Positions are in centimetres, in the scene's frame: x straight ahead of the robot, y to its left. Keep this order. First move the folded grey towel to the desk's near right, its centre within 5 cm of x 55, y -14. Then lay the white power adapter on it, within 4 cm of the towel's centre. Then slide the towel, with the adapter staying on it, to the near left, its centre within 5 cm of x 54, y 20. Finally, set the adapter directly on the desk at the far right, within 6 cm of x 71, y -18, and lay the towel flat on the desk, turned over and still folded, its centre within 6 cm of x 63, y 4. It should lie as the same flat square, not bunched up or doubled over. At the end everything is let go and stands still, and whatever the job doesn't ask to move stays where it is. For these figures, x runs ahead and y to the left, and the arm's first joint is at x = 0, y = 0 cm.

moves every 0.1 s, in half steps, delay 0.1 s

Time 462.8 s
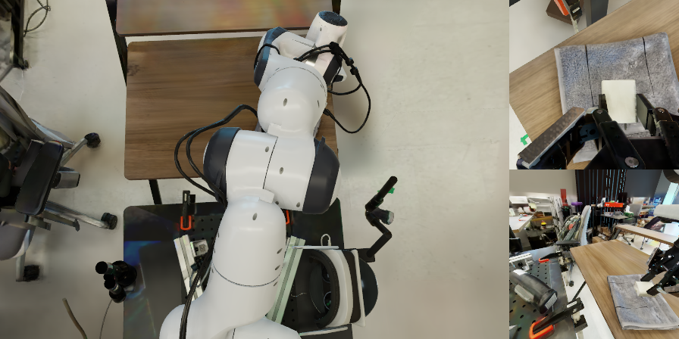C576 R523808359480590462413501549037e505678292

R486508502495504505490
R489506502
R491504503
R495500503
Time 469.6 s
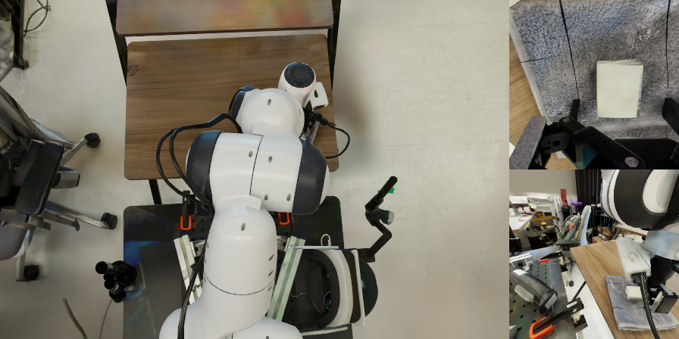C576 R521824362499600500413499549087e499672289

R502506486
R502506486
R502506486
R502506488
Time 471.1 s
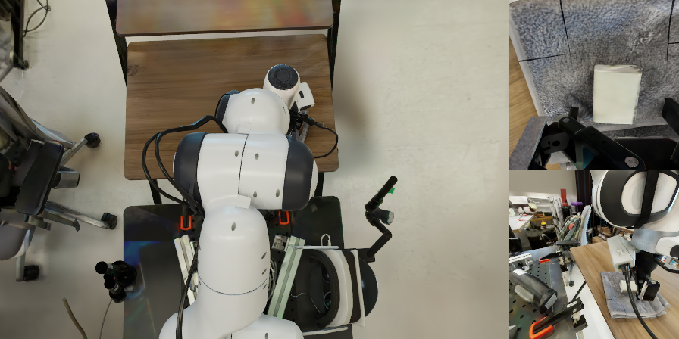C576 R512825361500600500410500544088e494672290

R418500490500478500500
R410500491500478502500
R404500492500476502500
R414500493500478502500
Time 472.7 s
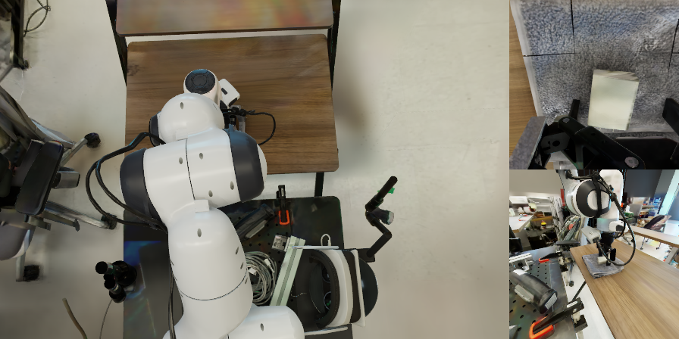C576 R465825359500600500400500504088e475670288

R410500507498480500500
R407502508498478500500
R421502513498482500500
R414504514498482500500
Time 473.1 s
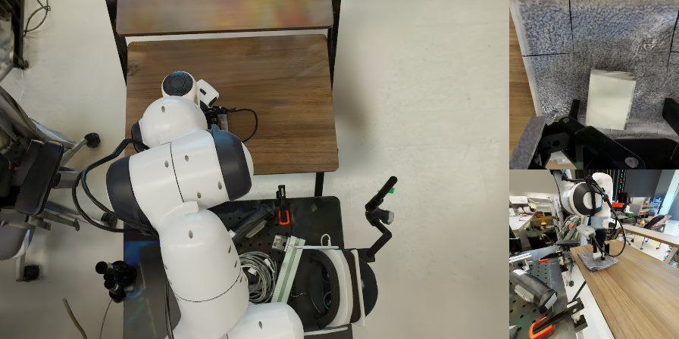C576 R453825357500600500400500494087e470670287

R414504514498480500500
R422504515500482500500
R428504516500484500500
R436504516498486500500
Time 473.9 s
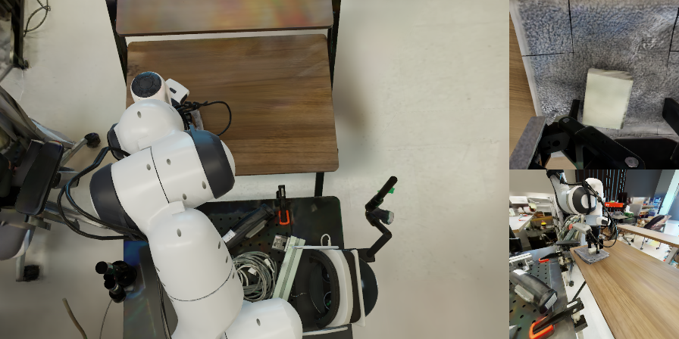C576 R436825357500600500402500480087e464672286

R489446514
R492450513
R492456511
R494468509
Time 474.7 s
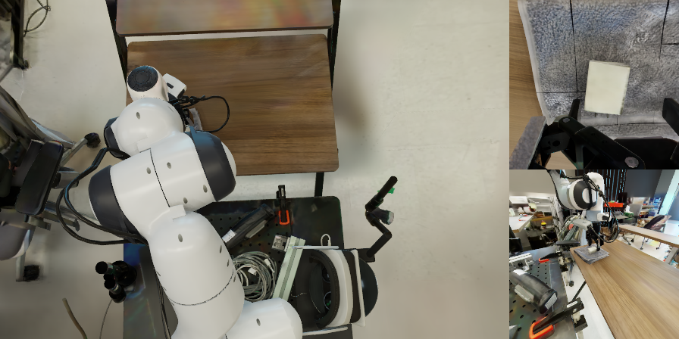C576 R435820358500600500402500480087e464670285

R499484506
R501492506
R501498504
R502504502
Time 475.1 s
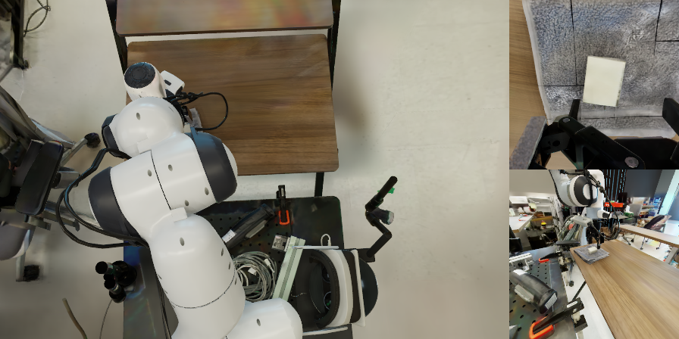C576 R435817359500600500402500479087e465668284

R500506500
R498506500
R498506500
R498506500
R500506502
R500506502
R500504502
R500504502
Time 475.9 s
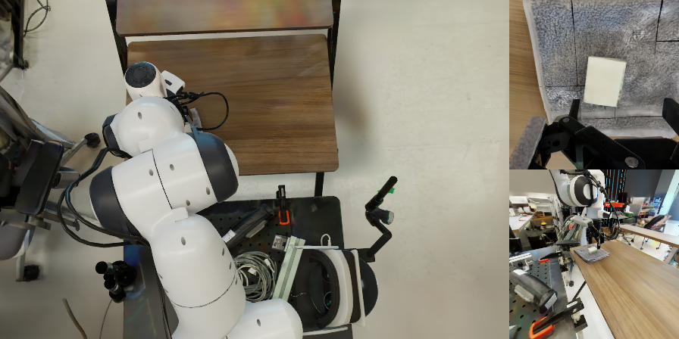C576 R435817359500600499402500479087e465668284

hold
R499500504
R499500504
hold
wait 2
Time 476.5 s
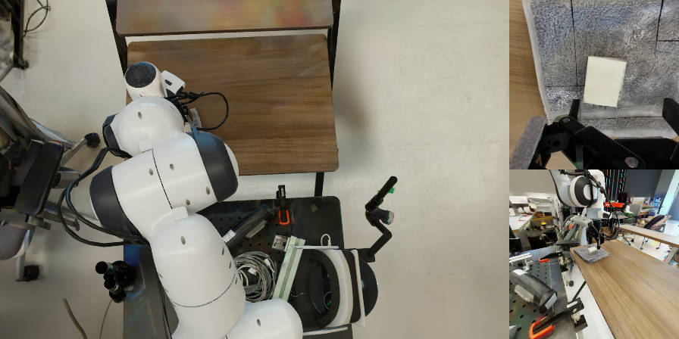C576 R435818359500600499402500479087e465669284

hold
R505500495502504500500
R512502490502510500500
R519502485502516500500
R524502478500518500500
R526502476500518500500
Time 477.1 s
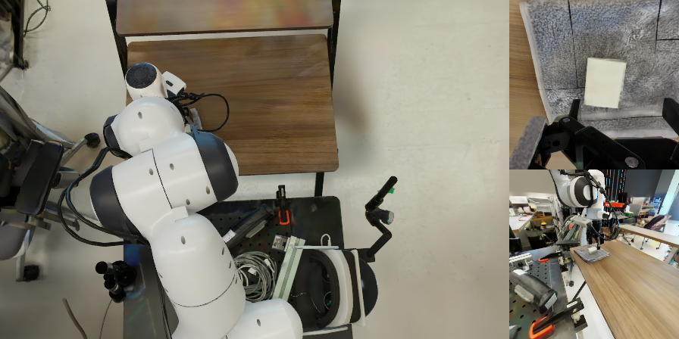C576 R436818358500600500401500484087e465669284

R524498476502516500500
R520494477502514500500
R519492475502514502500
R519490475502514502500
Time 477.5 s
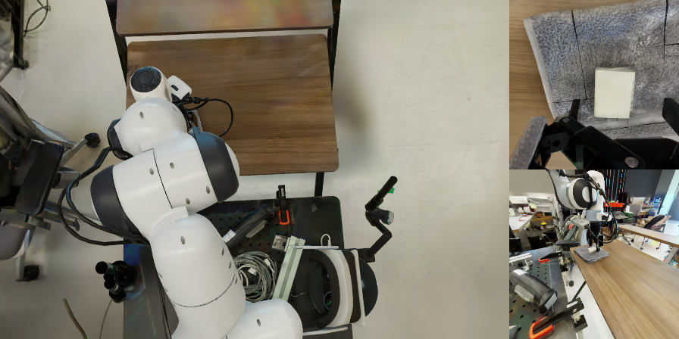C576 R438820357501600500401501490087e465669284

R519488475502514502500
R516484476500510502460
R512482480500508500460
R509482483500506500460
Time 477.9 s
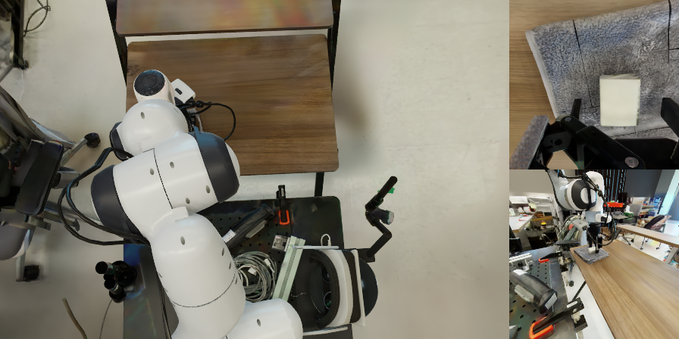C576 R440821356501600500400501495080e465668284

R507482483500504500460
R507482483500502500460
R507484483500502502460
R503486482500502502460
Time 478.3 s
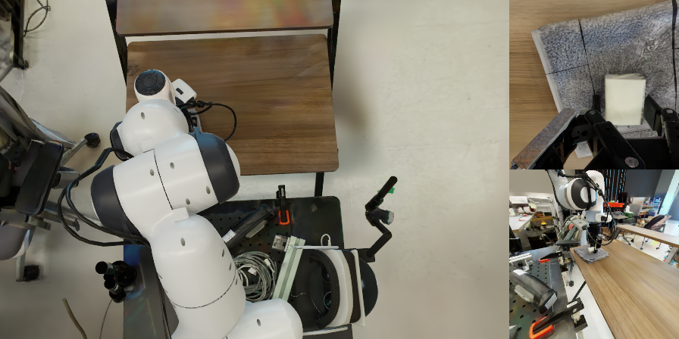C576 R441820356501600500400501497044e466668284

R501492484500500500460
R502496490500498500461
R500498498502498500461
R501498504502498500461
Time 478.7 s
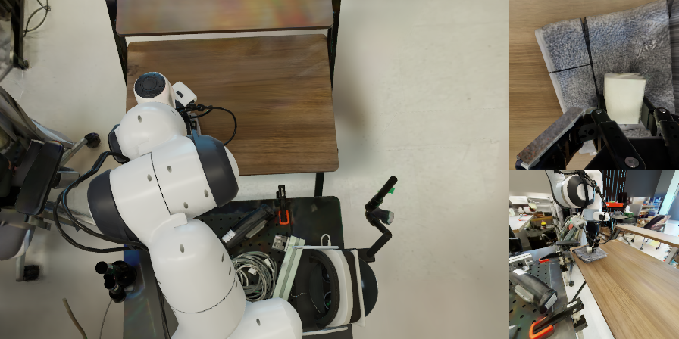C576 R441819353500600499400500498038e465666282

R503500507
R503500507
R501500506
R499500506
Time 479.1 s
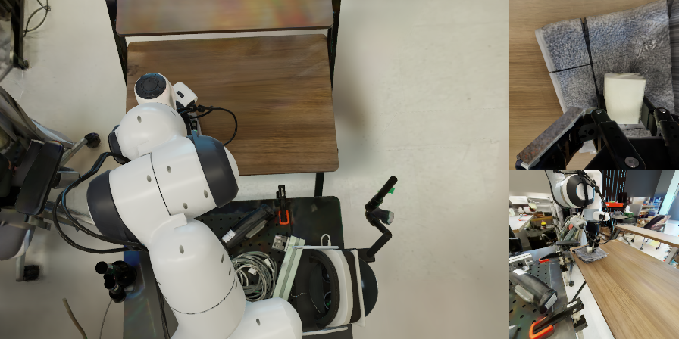C576 R441818353500600500400500498038e465666282

R497500504
R497500504
R497500504
R497502504
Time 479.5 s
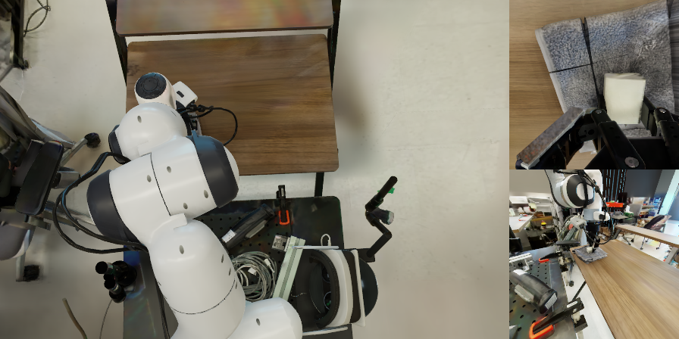C576 R441818353500600500400500498038e465666282

R497502504
R497502504
R497502504
hold
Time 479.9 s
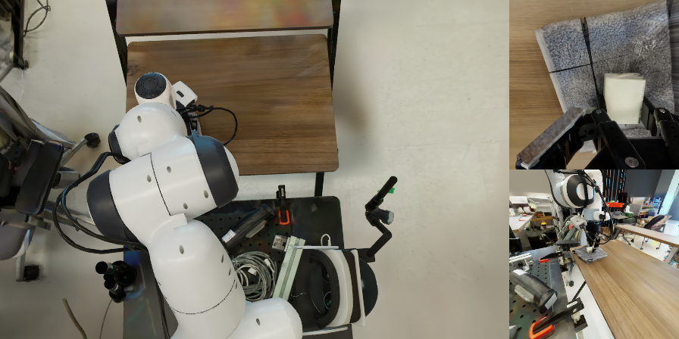C576 R441818353500600500400500498038e465666282

hold
hold
hold
hold
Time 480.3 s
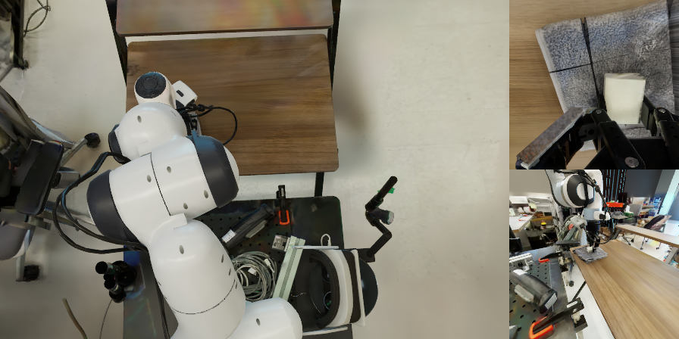C576 R441818354500600500400500498038e465666282

hold
hold
hold
hold
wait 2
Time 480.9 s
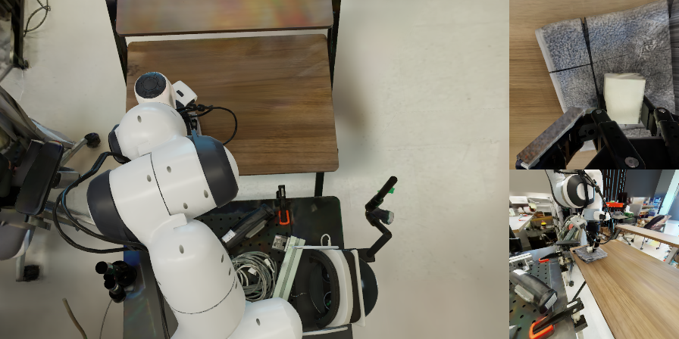C576 R441818354500600500400500498038e465666282

hold
R504486501
R508474503
R527456511
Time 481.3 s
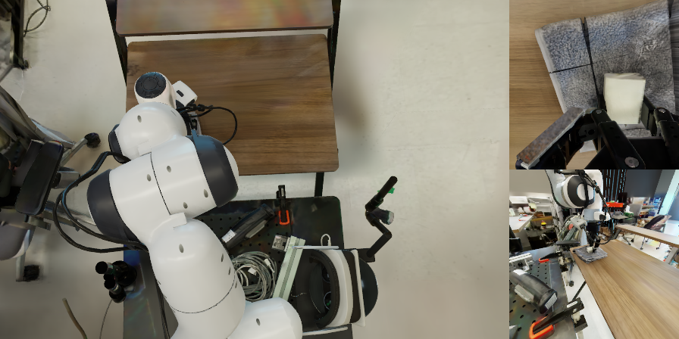C576 R441818354500600500400500498038e465666282

R546440518498498500490
R571444526498496500490
R590454534500494500490
R596468533500492500490
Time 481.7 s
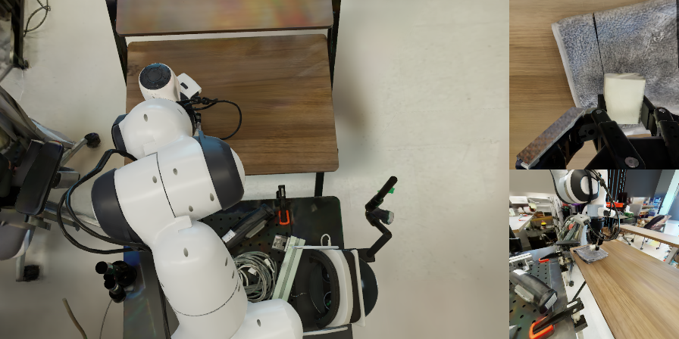C576 R446814358500600500400500497038e468664281

R596482533498492500490
R594490532498492500490
R591494536498490500490
R566496528498492500490
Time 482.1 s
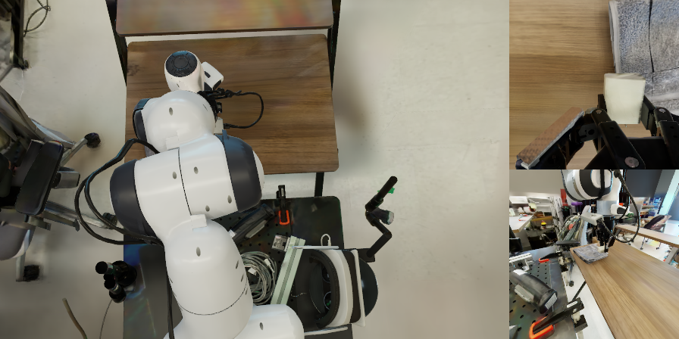C576 R460811364500600500400500494038e475663283

R566502530498492500490
R567504534498492500490
R576506539500490500490
R564504531500492500490
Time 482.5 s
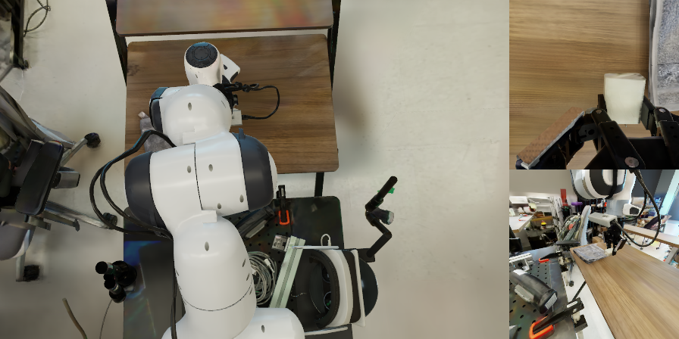C576 R470811368500600500400500491038e479665284

R570504532498492500490
R571504534498492500490
R580504542498492500490
R563504533500492500490
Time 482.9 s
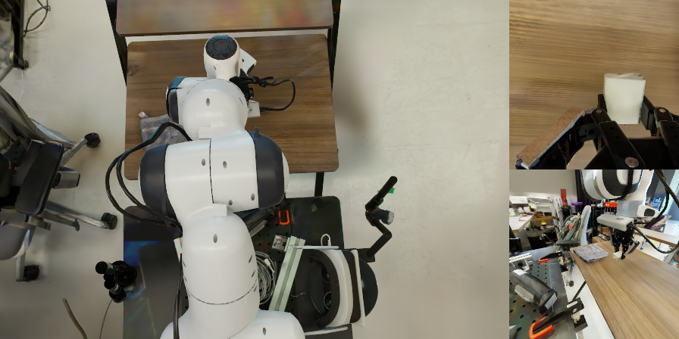C576 R481812373500600500401500488038e484667287

R569504536500492500490
R571506536498492500490
R578506542498490500490
R563504535498492500490
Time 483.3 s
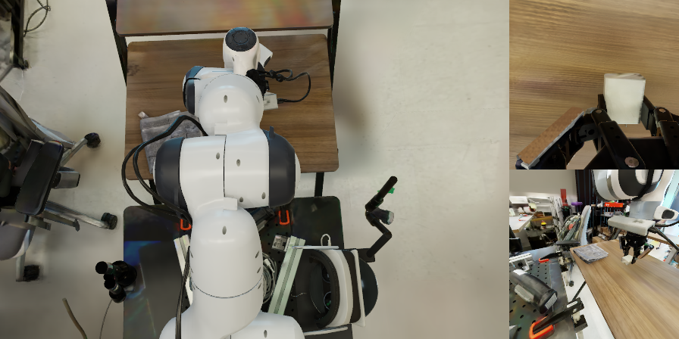C576 R491813378500600500401500485038e488670289

R569504538500492500490
R572506539500492500490
R580506544500490500490
R565504535498492500490
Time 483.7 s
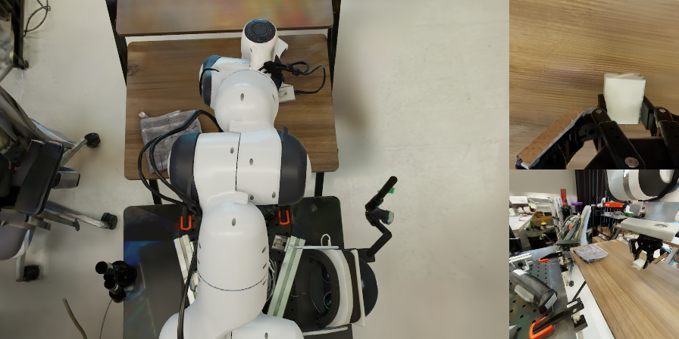C576 R502813383500600500402500483038e493674291

R569506538498492500490
R572506541498492500490
R581506546500490500490
R567506538500492500490
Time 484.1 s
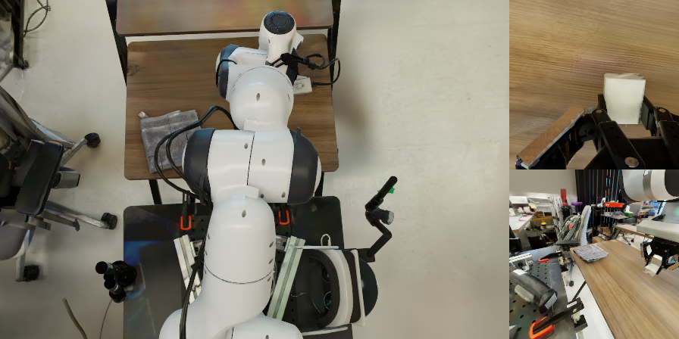C576 R511814388500600500402500480038e497678293

R572508539500492500490
R574512541500490500490
R570510540500490500490
R561520537500492498490
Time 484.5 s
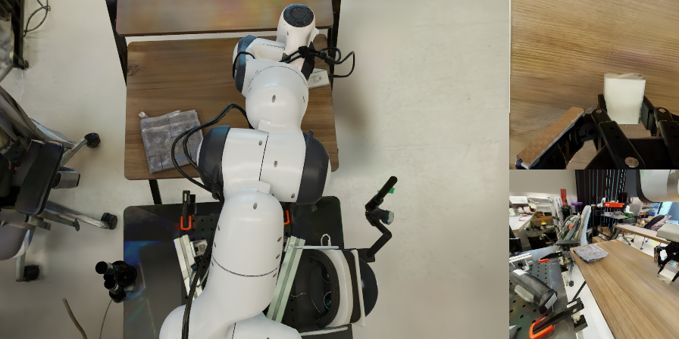C576 R522815393499600500403499477038e502685295

R551528531500494498490
R536536524
R527542519
R522538516
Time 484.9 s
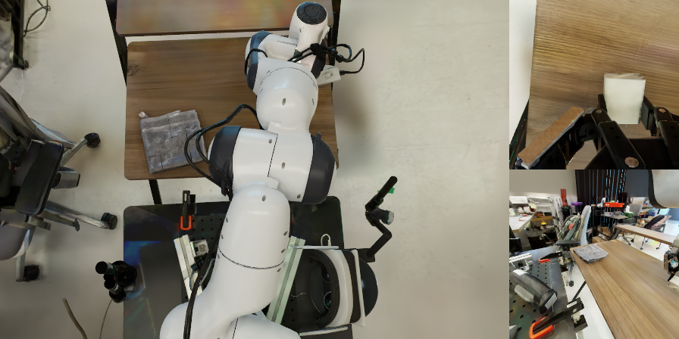C576 R529818396499600500403499476038e505691297

R518534513
R516520511
R513508508
R511500508498498498526
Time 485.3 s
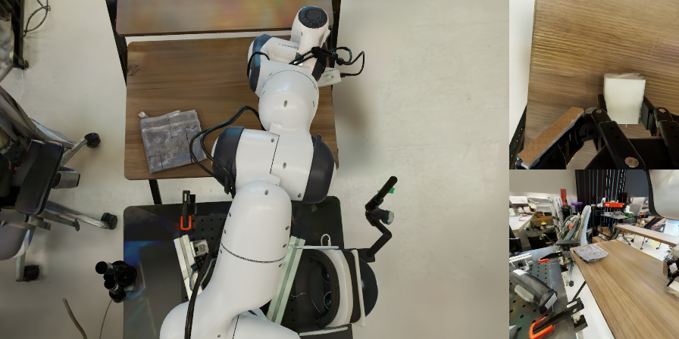C576 R530824398499600500403499475038e506697299

R511496506498498498526
R510494504498498498526
R510496502500498498525
R508498501500498500517
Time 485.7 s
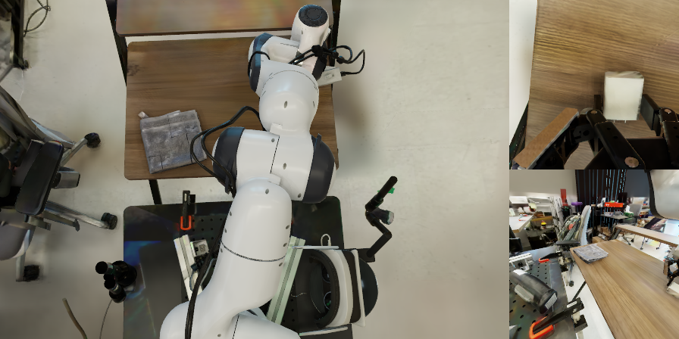C576 R531824399500600500403500475051e506698299

R506500499500500500509
hold
hold
hold
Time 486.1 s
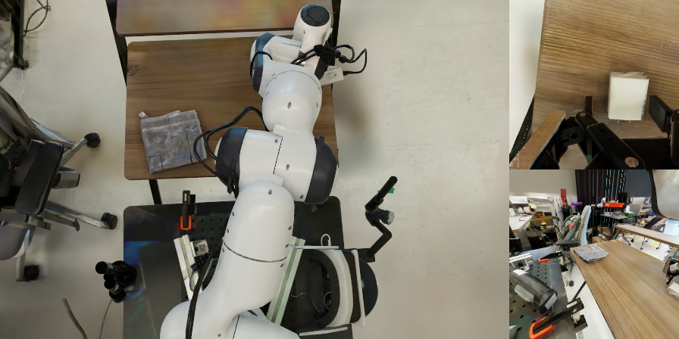C576 R532824399500600500403500474064e507698299

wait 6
R500494500
R500486500
R500458500
R500430498
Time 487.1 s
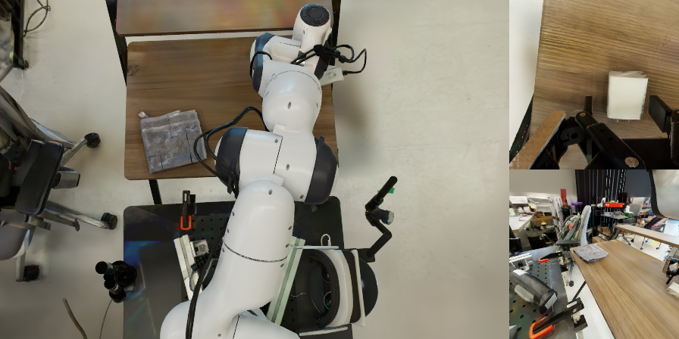C576 R532823399500600500403500474064e507697299

R499420496
R497418491
R496442485
R495466481
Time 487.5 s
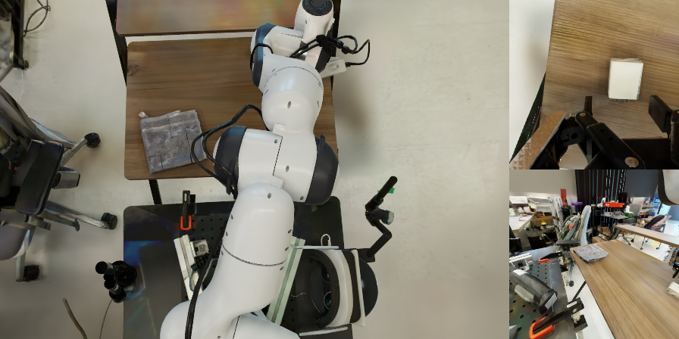C576 R532814401500600501403500474064e507694298

R494486477
R494494477
R494494477
R494492479
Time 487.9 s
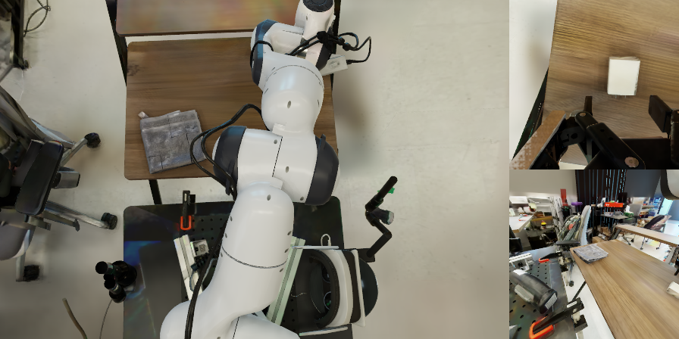C576 R532812401500600501403500474064e507692297

R495490483
R496492487
R497496491
hold
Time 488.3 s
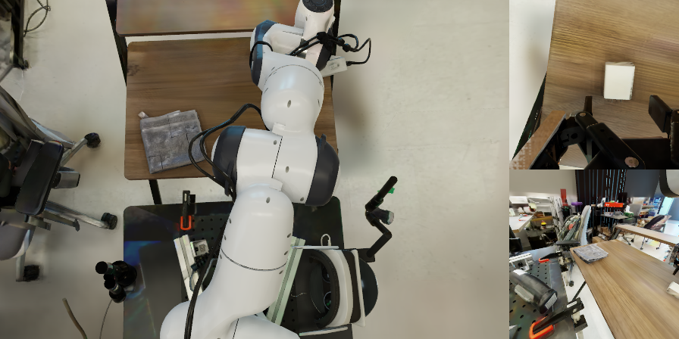C576 R532811399500600500403499474064e507690296

hold
R501504504
R501504506
R501502506
